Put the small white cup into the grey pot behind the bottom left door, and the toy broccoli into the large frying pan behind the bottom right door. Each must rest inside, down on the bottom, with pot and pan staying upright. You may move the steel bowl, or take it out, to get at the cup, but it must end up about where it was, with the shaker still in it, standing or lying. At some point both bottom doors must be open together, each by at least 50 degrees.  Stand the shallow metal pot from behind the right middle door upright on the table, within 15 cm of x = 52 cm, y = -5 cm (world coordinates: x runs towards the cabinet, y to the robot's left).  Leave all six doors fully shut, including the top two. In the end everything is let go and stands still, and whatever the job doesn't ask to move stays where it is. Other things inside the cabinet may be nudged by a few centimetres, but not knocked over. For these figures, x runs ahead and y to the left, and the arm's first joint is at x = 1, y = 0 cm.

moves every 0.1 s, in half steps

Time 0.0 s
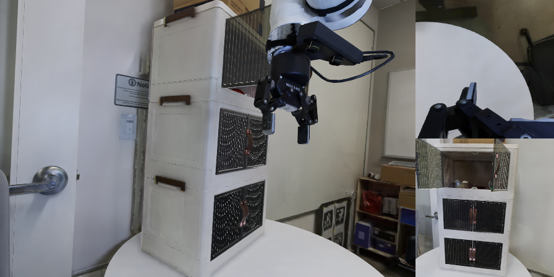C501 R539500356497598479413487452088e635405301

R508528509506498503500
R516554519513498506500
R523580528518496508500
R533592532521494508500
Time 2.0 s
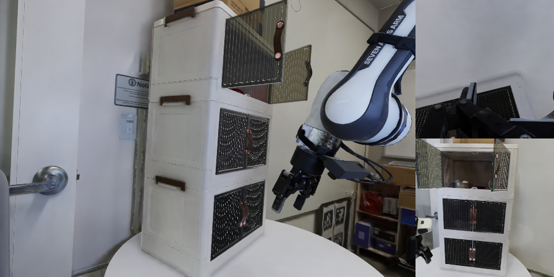C501 R553544395476594523420494440088e624409320

R497506613514494508500
R495506614514494508500
R494508612514494508500
R494508612516494507500
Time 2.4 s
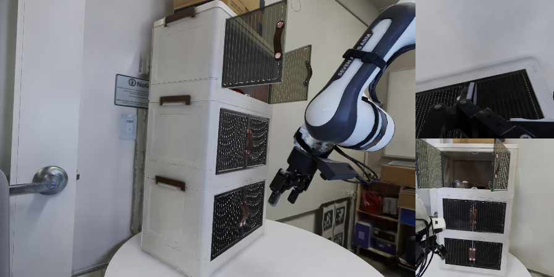C501 R554544410472591529421496438088e622411328

R493508611516494507500
R493508611516494507500
R493508606514494508500
R491506584510496506500
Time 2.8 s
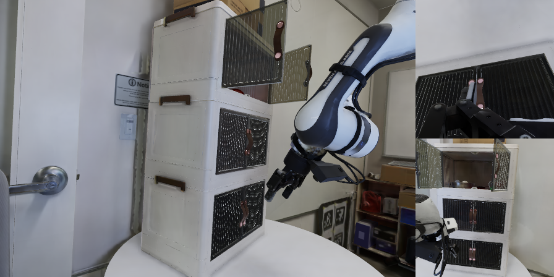C501 R555545424469588535423498436088e622415337

R493506574509496507500
R491502563509496507500
R490500557508496505500
R494500552508496505500
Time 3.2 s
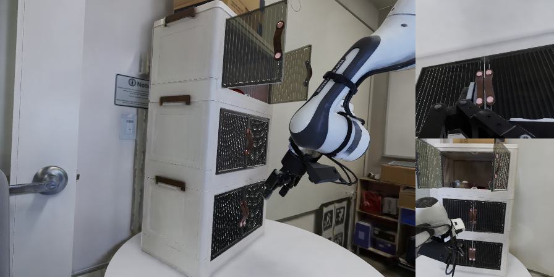C501 R555546432467587538423499436088e623418343

R494500545506496503500
R493500539506496503500
R495500535506496503500
R494500534506496503500
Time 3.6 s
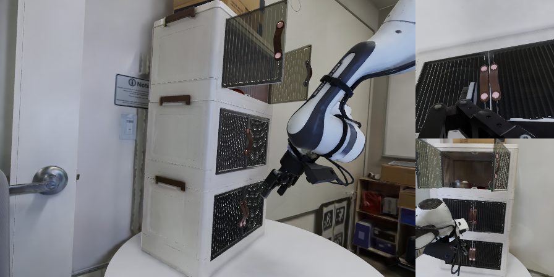C501 R555546436466585539423499436088e624420346

R496500533505496501500
R498500532505496501500
R496498525505496501500
R496498521
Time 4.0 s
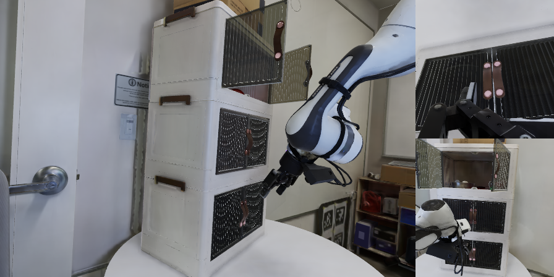C501 R555546439465585540423499436088e624421347

R496498516
R496498514
R497496511
R497496511
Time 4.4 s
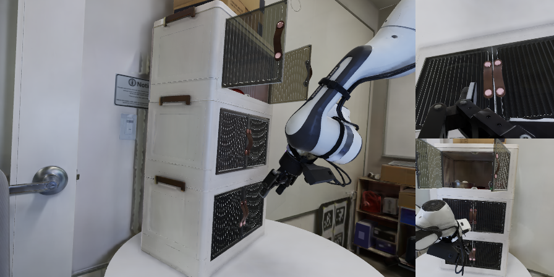C501 R554546439465584541424499435088e624422348

R499498510
R500500507
R498502504
R498502501
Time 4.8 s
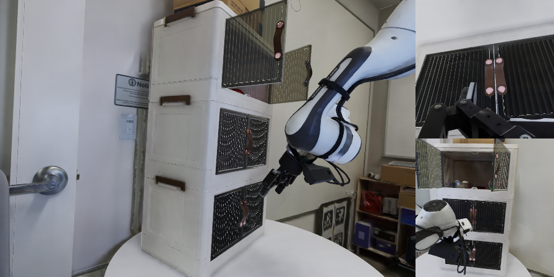C501 R554546441464584541425500434088e625422349

hold
hold
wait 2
R500526507503512501500
R496556516506522503500
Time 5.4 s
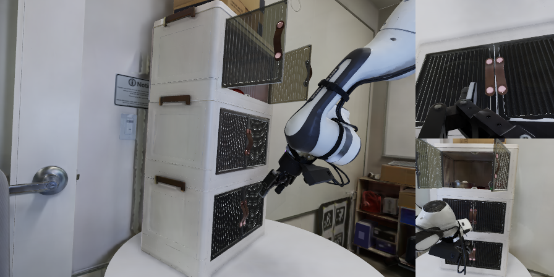C501 R554547441465583543424501435088e624423350

R493578520508530505500
R487598522507536508500
R487600526507538508500
R489590529507538508500
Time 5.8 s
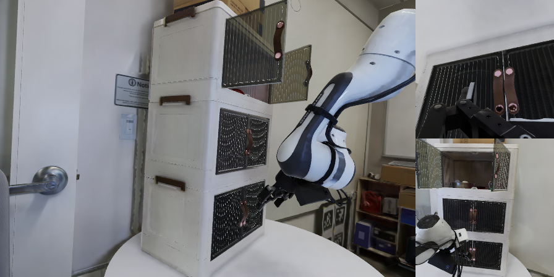C501 R554559443469581551416502446088e616432356

R491568528506532506500
R490550534504528507500
R491532536503526505500
R492522537502526503500
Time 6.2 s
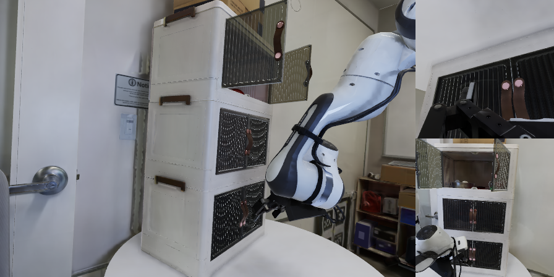C501 R552568447474579555410501456088e609440360

R492516533502524503500
R489514525502520503500
R489514520499518503500
R495514519499518503500
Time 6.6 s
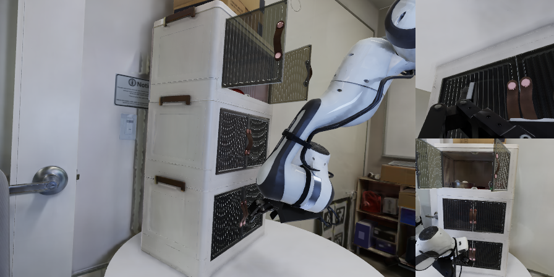C501 R551570450477578558408501462088e604444360

R498514520499518503500
R494514517499516503500
R495512512499514503500
R497508506498510501500
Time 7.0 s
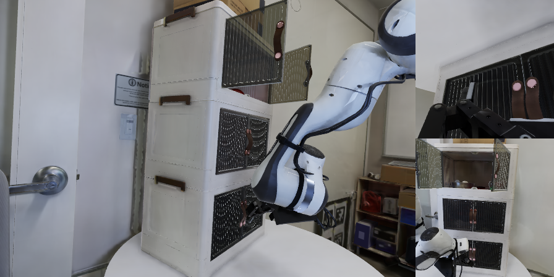C501 R551572452479578560406501466088e601447359

R498504504497508502500
R498500501497508502500
R500500500497508502500
R499500498497508502500
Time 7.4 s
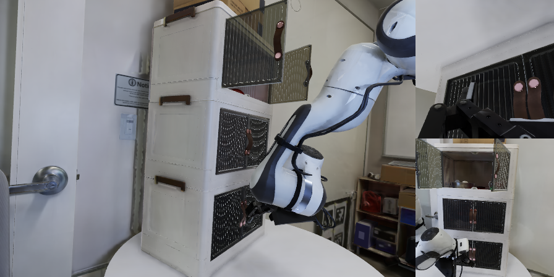C501 R551572453480578560405501467088e600447359

R498500497497506502500
R496500498
hold
hold
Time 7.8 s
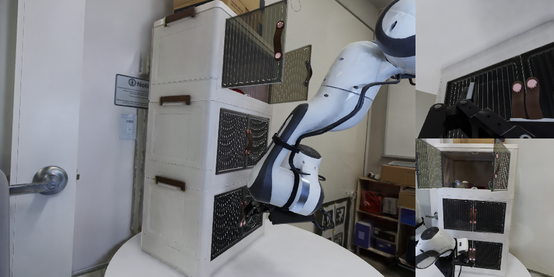C501 R550572453481578560405500469088e598447358

R504498500
hold
hold
R490500518
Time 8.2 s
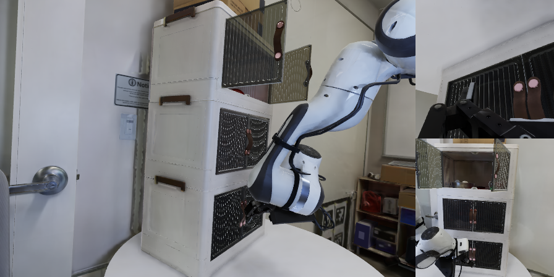C501 R550572453481578559405500470088e598448358

R477502539
R472502547
R470504548
R474508539
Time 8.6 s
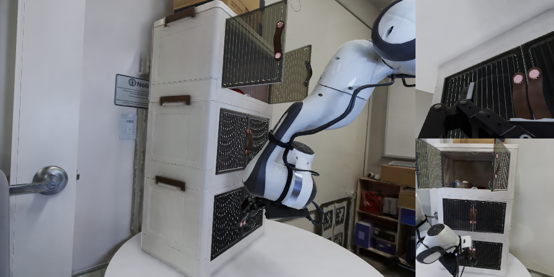C501 R547571458481579559405499470088e595449357

R481510530
R485510525
R490510522
R498510524
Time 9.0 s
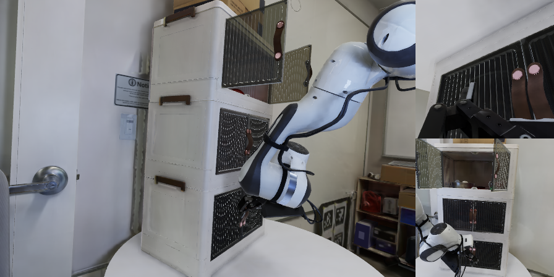C501 R546571461481579559405499470088e593451356

R503508528
R506506529
R507504531
R508504525
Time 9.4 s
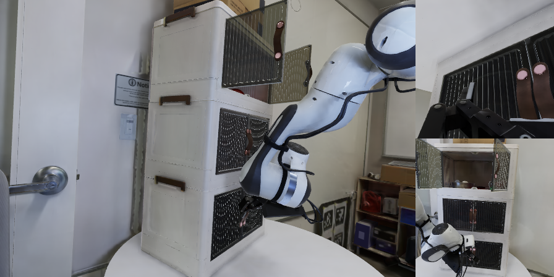C501 R547572462481579558405500470088e593451357

R513504522
R518504519
R525506518
R536504506504496500500
R549502497506496499500
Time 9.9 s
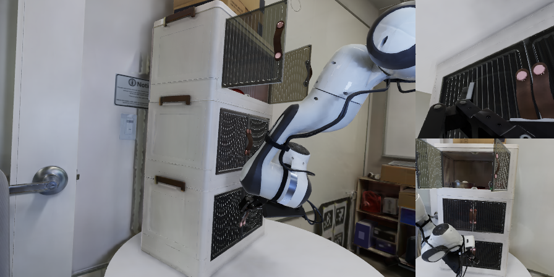C501 R547572462480579558404497470088e595451358

R562502482505496497500
R574500468506496494500
R581498452505496492500
R584494441503496494500
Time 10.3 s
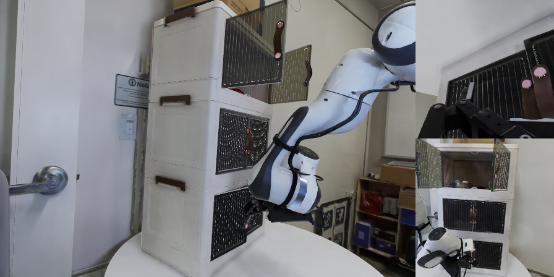C501 R551574458479578559405498470088e601450362

R576488425503492494500
R567484412502488496500e559442498
R543472412502474496500
R521460413501462497500
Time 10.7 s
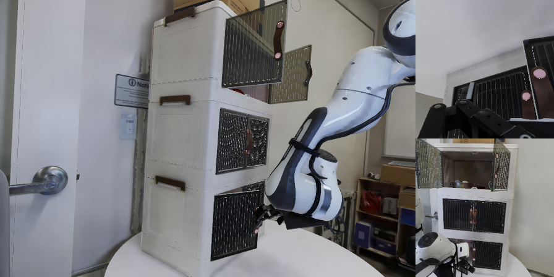C501 R557574448477578558407500463088e608445363

R507446433499452498500
R499434452500446500500
R497428467498444501500
R498430473499442498500
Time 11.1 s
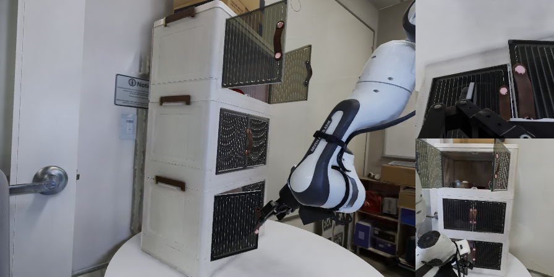C501 R556568444463578550419499442088e621439364

R493432481498442497500
R487436482500440496500
R478436487502440496500
R470436497503438498500
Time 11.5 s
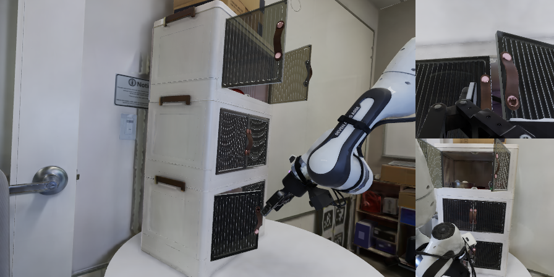C501 R555560442453580536437498422088e639436366

R465438507503440498500
R458440515505440501500
R465458519506456503500
R472474519509472507500
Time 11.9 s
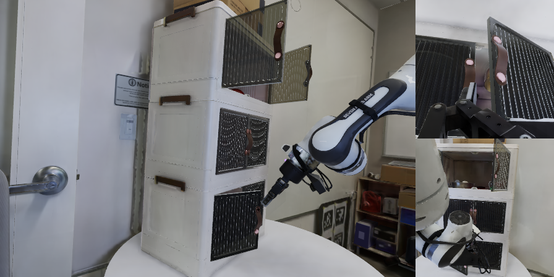C501 R552553443448582523457498410088e651438366

R480488514509484507500
R482492506508488505500
R484490505506490503500
R488484507506492503500
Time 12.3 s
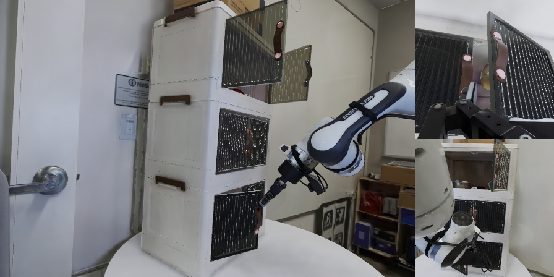C501 R550553443445581522461498408088e653440368

R495486508505494501500
R501492506
R502498503
hold
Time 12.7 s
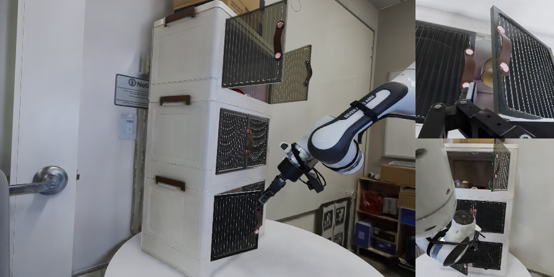C501 R550552444444580522463500407088e654441368

hold
hold
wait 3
R482500501
R463502503
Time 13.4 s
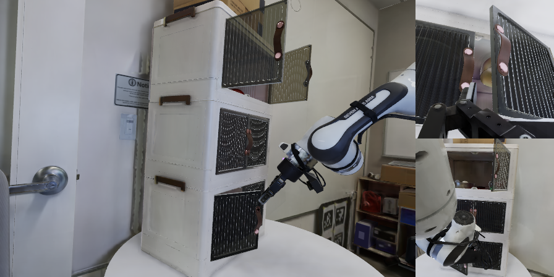C501 R549552444444580522463500407088e654441368

R445502505
R435506508
R452506498
R474506487497506499500
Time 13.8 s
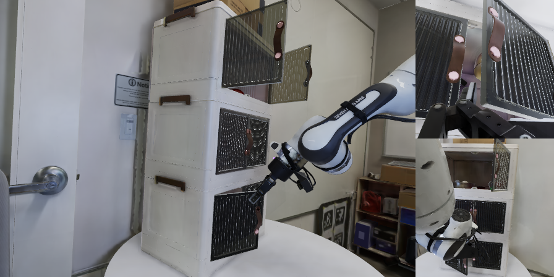C501 R541552443444580521466501406088e649442370

R501506474497508499500
R520504463497508499500
R534504440497508499500
R544500416499508498500
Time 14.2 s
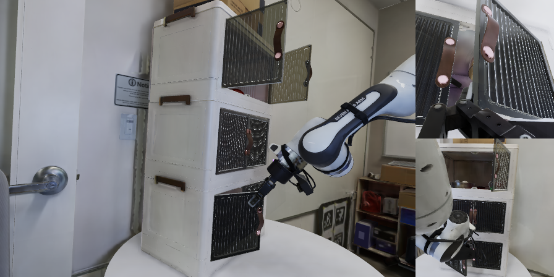C501 R540553439443580520466500406088e649442369

R541496427499508498500
R541490416501508497500
R538488408501508497500
R538488403501510497500
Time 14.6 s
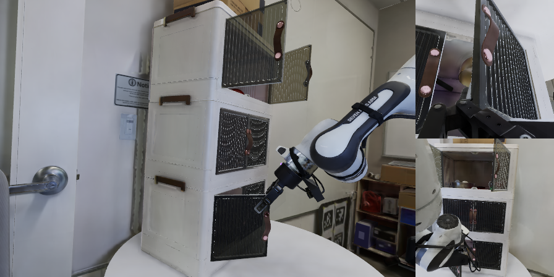C501 R543554429443579520466500406088e650438366

R534488392500510496500
R528490386500508496500
R524490386500508496500
R512490386500508496500
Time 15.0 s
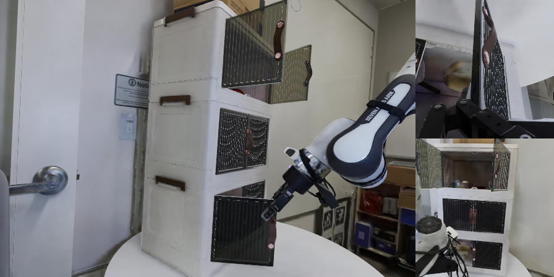C501 R545555414442579520467499406088e648432362

R504490389500510496500
R498488394500510496500
R489488399501510495500
R484488405503510494500
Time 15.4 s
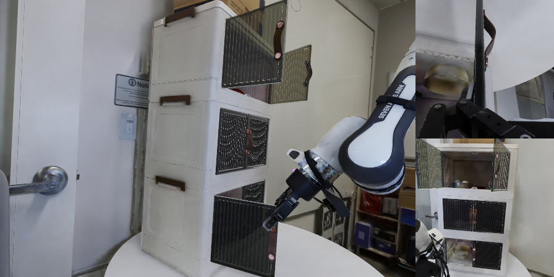C501 R541555398442580518468497405088e641427358

R480486412503512494500
R476484419504512495500
R472482426504512495500
R488484452507512496500
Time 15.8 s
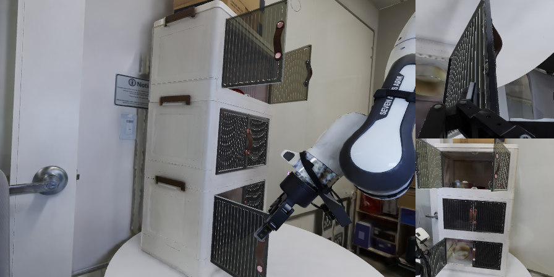C501 R533555385443581517468497405088e631424353

R488484460505512497500
R488484468505512497500
R525476476505512497500
R564468483505512497500
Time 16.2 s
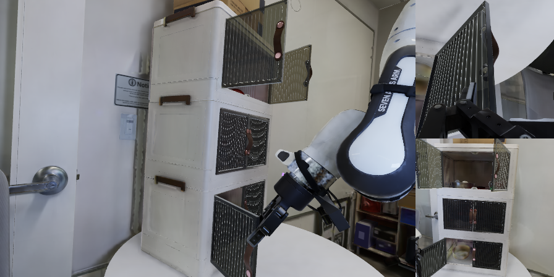C501 R529555378444581517468498405088e625422349

R601462489505512497500
R610466521505512497500
R609472547503510498500
R598480568503510498500
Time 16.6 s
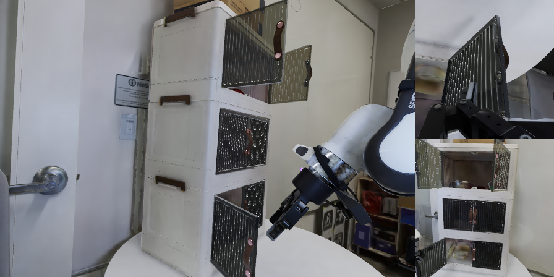C501 R541551382444581520466499406088e633419346

R573486557501508497500
R562490558501508497500
R550492561499508498500
R548492574498510501500
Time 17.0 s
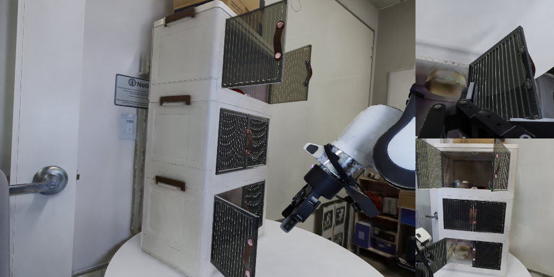C501 R551550391446581522464501407088e642419347

R537492562498510501500
R526500571498516504500
R515506577499522505500
R511512589499528505500
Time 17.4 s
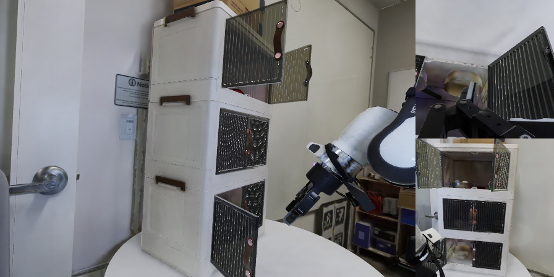C501 R556551402447581525459501409088e646420349

R507512570499524503500
R496514576500530504500
R492516581501536506500
R490518589503540505500
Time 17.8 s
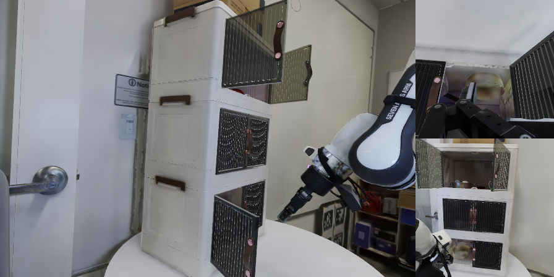C501 R556553412450581531447500415088e641423353

R490520597504542507500
R490520601506542506500
R494522601506542506500
R496524604506544506500
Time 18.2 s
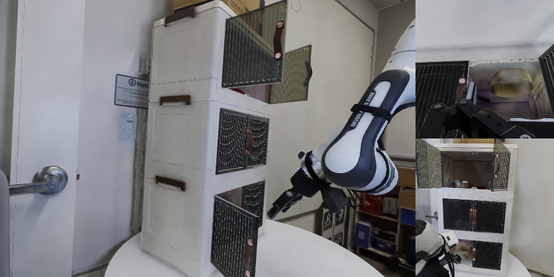C501 R555557425456580541433500426088e631427356

R497526606506544506500
R497526606506544506500
R493524606506542506500
R491524607506540506500
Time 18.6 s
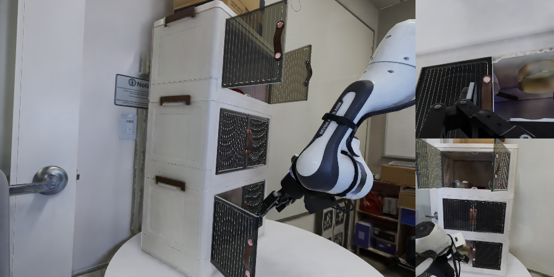C501 R554560439463579549420500439088e622432359

R490522608505538504500
R480520607505530504500e424554512
R470520606504522502500
R468516595502516503500
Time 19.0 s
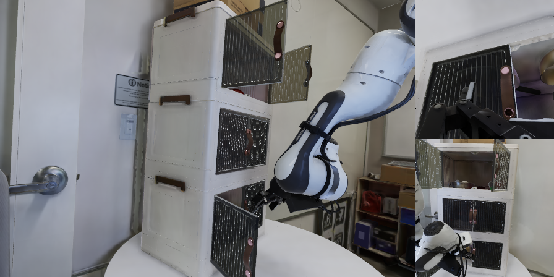C501 R550563452468578554414501448088e613439361

R469512590502512503500
R476510581502512503500
R483510573501510502500
R488508558501510502500
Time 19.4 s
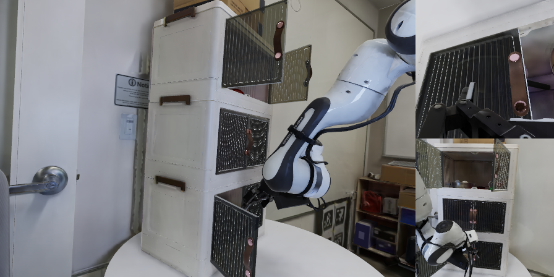C501 R546564462468577555414501449088e609445363

R489506548501508502500
R492504542499508503500
R496504537499508503500
R499504533499508503500
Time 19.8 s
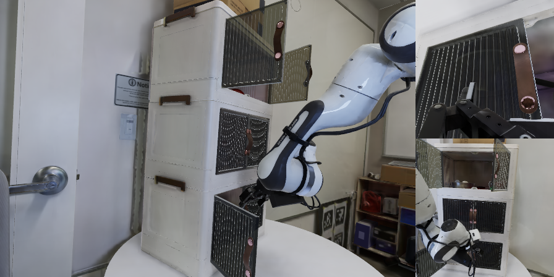C501 R544564467468577555414501449088e607448364

R499504531501508502500
R498504529501508502500
R498504529501508502500
R498504524499508503500
